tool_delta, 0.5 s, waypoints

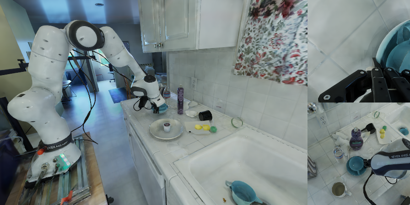R 0 450 885, 10 88 46, 19 -47 86, 3. Camera 486, -3 38 92, 100 7 0

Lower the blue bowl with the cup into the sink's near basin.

R493507456500500500497
